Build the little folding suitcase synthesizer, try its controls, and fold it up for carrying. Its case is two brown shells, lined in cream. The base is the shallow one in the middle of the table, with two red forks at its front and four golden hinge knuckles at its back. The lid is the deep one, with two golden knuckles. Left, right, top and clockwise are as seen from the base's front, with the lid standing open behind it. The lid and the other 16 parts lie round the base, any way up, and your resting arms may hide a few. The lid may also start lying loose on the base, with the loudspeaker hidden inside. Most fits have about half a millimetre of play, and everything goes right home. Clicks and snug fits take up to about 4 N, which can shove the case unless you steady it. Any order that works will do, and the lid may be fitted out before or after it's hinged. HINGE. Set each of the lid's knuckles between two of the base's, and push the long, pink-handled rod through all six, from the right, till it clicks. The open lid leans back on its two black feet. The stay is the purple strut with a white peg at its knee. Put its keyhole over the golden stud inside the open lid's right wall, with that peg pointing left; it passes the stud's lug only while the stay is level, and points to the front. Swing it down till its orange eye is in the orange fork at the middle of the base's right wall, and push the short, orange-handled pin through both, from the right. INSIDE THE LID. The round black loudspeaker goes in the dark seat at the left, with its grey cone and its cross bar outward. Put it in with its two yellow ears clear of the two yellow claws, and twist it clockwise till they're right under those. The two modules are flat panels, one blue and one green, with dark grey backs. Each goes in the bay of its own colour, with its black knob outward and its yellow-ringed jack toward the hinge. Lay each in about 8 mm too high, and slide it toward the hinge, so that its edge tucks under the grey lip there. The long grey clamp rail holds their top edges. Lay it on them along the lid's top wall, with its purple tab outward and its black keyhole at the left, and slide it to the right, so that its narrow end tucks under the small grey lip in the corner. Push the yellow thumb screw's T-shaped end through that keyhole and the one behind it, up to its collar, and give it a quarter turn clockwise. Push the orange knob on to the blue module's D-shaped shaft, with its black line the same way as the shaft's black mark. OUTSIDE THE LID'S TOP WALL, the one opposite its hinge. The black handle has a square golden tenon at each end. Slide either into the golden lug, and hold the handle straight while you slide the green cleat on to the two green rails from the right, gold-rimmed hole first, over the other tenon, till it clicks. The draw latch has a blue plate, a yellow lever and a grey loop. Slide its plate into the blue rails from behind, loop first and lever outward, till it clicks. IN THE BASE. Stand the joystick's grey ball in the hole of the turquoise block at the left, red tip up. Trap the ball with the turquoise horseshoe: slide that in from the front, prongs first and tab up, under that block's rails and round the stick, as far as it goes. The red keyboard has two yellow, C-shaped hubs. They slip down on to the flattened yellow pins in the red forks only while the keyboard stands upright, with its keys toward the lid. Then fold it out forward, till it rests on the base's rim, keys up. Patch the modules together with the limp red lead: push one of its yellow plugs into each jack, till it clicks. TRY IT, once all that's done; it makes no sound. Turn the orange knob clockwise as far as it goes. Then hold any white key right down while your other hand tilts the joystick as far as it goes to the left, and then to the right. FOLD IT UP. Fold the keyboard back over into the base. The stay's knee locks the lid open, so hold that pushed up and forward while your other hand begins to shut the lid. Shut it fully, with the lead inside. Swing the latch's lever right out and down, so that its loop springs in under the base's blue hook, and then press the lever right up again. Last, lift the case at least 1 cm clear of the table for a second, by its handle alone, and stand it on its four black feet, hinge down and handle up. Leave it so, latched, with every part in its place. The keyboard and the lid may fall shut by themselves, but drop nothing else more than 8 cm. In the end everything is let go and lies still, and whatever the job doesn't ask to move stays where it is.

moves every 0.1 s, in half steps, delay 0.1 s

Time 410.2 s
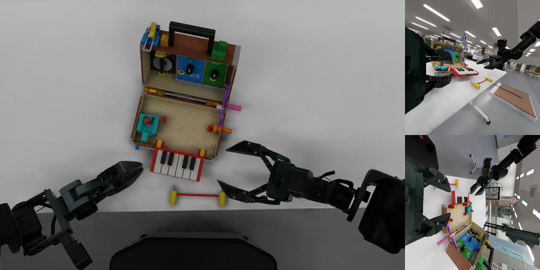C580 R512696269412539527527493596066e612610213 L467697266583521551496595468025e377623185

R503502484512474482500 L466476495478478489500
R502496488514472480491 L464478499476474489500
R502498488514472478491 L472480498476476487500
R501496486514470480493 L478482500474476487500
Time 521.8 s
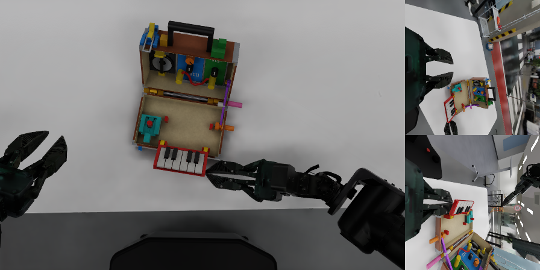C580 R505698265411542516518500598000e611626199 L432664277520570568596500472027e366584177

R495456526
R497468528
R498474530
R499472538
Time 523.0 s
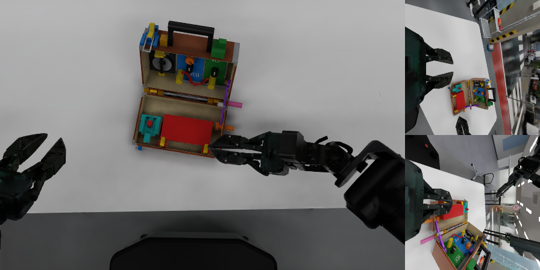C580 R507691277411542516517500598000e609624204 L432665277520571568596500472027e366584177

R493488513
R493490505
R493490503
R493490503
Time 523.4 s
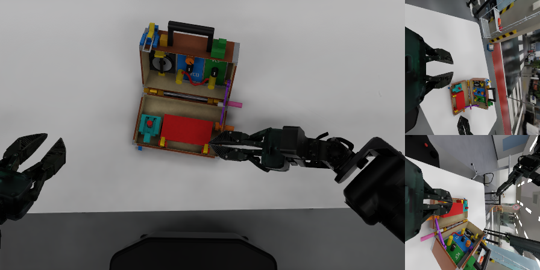C580 R507691279411542516518500598000e609625204 L432665277520571568596500472027e366584177

R493490503
R494492501
R496494501
R498496500
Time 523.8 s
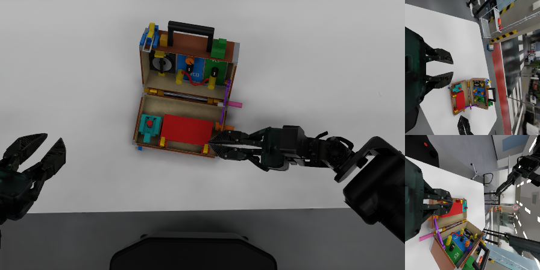C580 R507690279410541516517499598000e608625204 L432665277520571568596500472027e366584177

hold
hold
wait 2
L513512505497514504510
L529522510494530509510
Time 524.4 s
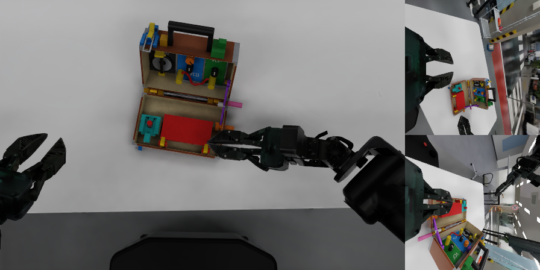C580 R506690279410541516517499599000e608625204 L433666276522572566595500468029e366585179

L531524516493534513507
L531520520496534511500
L533520519496534511511
L531522518493534513511
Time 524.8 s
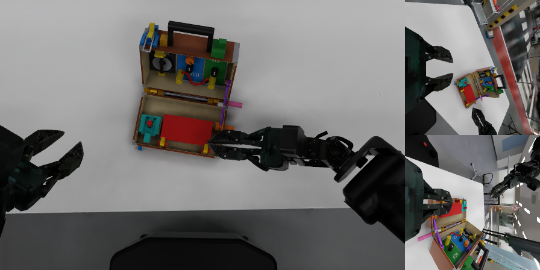C580 R506690279410541516517499599000e608625204 L440672278531577555583506445038e367589188

L535522519494534511518
L532520523494532511513
L533522519494534511518
L533522519496534511513
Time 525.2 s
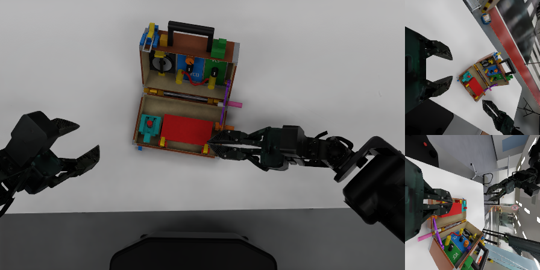C580 R506690279410541516517499599000e608625204 L446677281536582544568509427056e370593198

L533524517494532511508
L534526515492534511500
L533524517493534513511
L532526514493534513510
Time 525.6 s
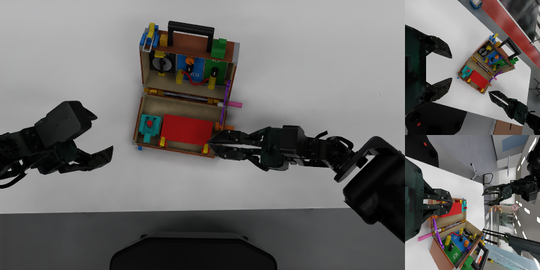C580 R506690279410541516517499599000e608625204 L453682283539587530546510412067e375597210

L536526515492534511511e538520554
L532526514492534511507e541518553
L535528511492532511500
L534528513493532513500
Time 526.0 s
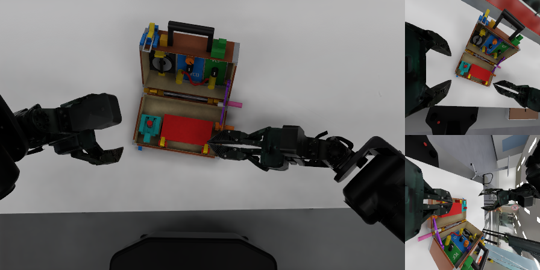C580 R506690279410541516517499599000e608625204 L459688285537592515522507403078e382600220

L520514512496520507500
L516512509497518505500
L516516511496520507500
L522516511496520507500
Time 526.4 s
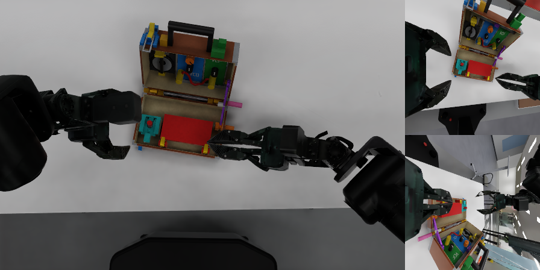C580 R506690279410541516517499599000e608625204 L465692287533594504502504400079e389601228

L511508508497510504500
L509506508499508504500
L511506508499512504500
L515506507497514504500
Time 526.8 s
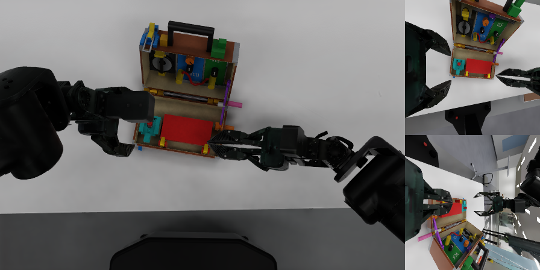C580 R506690279410541516517499599000e608625204 L467694288530595500494502400079e393601232

L508508510497510505500
L511506508499510504500
L511506506499510504500
L505502505500506502500
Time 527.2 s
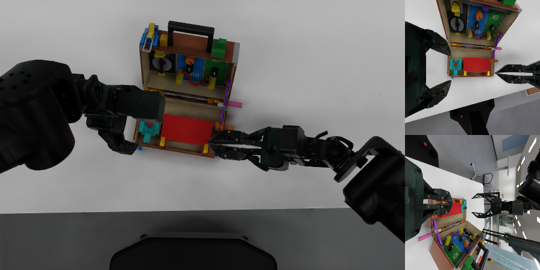C580 R506690279410541516517499599000e608625204 L469696288527596496485500401079e397601235

L503500507
L501498506
L499498504
hold
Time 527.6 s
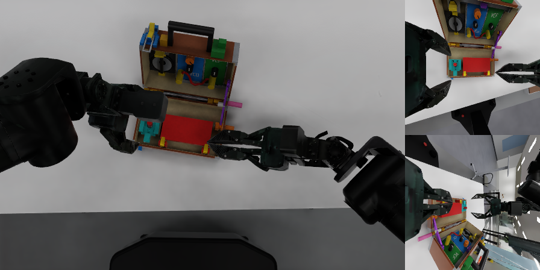C580 R506690279410541516517499599000e608625204 L470696289527596496484500401079e399601236

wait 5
L504514501
L508526500
L507526495
L505522495
L504520499
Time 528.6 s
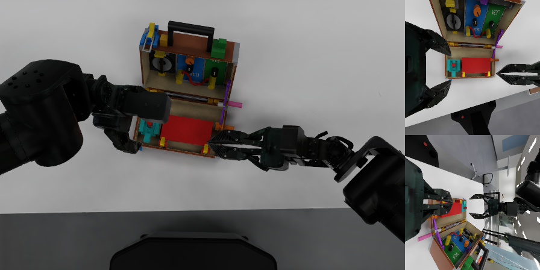C580 R506690279410541516517499599000e608625204 L471700289527596496484500401079e400602236

L505520497
L503518496
L504516499500500500493
L504516499500500500493
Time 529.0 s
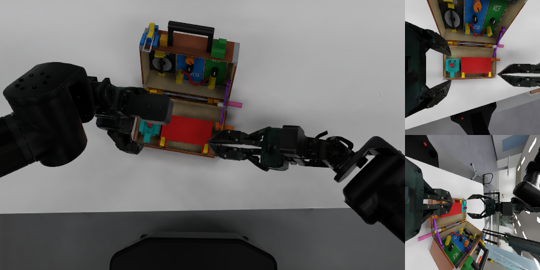C580 R506690279410541516517499599000e608625204 L471703289527596496484500401078e401604237

L505518497500500500494
L503512496498500500485
L501506496498502500487
L500502498500500500490
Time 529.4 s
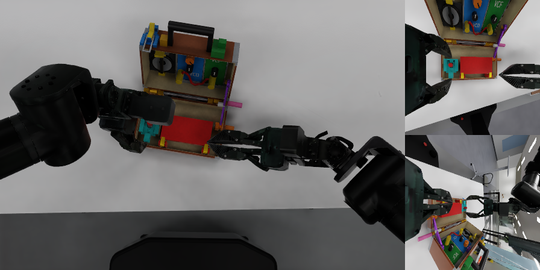C580 R506690279410541516517499599000e608625204 L472705289527596495484500401064e402605237

hold
hold
hold
L500502500500500500507
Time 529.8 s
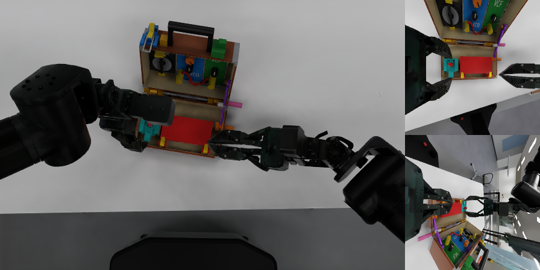C580 R506690279410541516517499599000e608625204 L472705289526596495484500401063e402605237

hold
hold
hold
hold
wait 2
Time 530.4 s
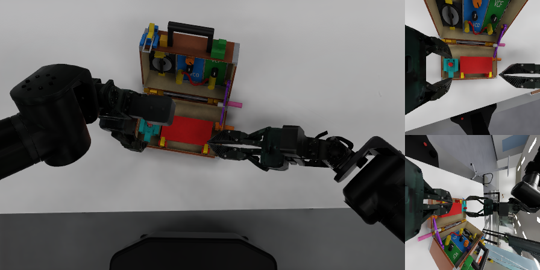C580 R506690279410541516517499599000e608625204 L472705289526596496484500401063e402605237

L500502500500500500514
L500502500500500500513
L500500500500500500510
hold
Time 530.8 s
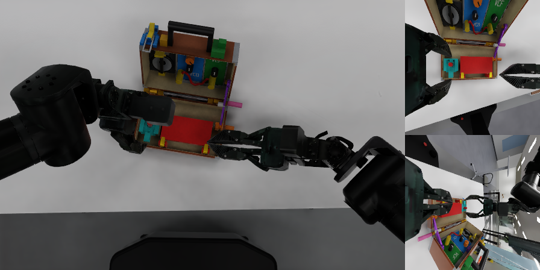C580 R506690279410541516517499599000e609625204 L472705289526596496484500401075e402605237

hold
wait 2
R503502507495514495514 L494470501
R506504511489530492507 L485442501
R505502507487532491506 L485426513495488495500
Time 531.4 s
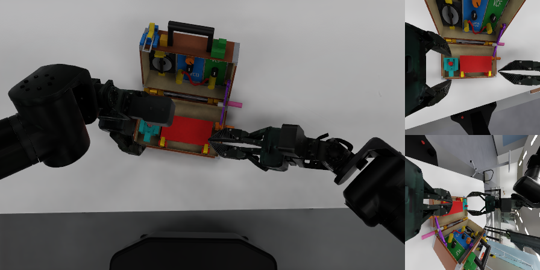C580 R507690281414544525529502596007e610624203 L471701288526596495484499401076e401603237

R503504505487532491500 L492428521490478490500
R502502509487532491500 L499452526488472487493
R501500506487530491500 L503472527486466489493
R502500509489532492508 L506482524484466489495
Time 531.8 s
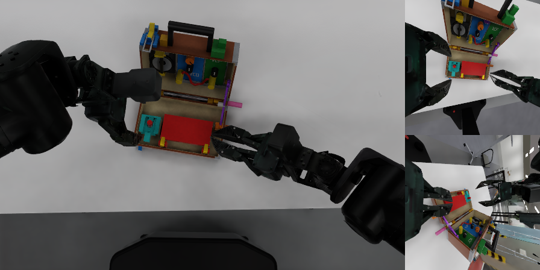C580 R509691283424552538549508587006e612622201 L471691291534594492499492400073e399600236

R502500511489532492508 L512482521484468489500
R502502509487532491506 L508484522484466489492
R498498510487532491500 L510484522484466487492
R498500510487530493506 L508484522484466487494
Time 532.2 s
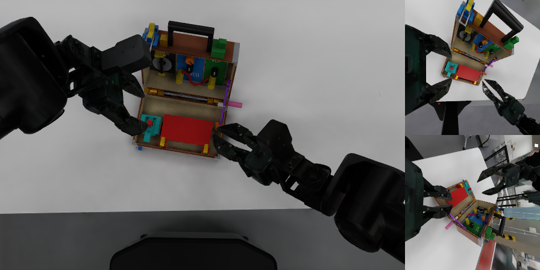C580 R511692286439561551570511571013e611624201 L473687295544589490521479405066e401602237

R498500512489530494505e472532507 L508484522484466489500
R500502512489532492508e466536508 L510484522484466489500
R496500509487532493506 L510484520484466489500e512522500
R498500512487532493500 L508484520484466487492e512524500
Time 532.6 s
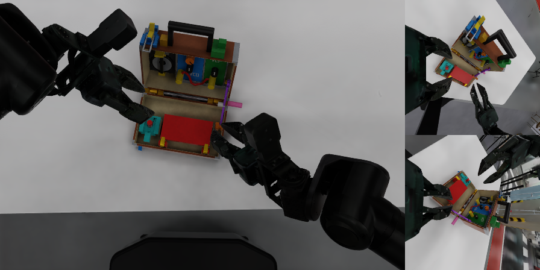C580 R512693288457569557585511551019e606629203 L474684299554584492541466416062e404604238

R501500515489534492500 L513482519483466484492
R501502515489534492500 L510482520482466486494
R502504513487532493500 L510482520484468489500
R503506515487532493500 L510484520484468489492
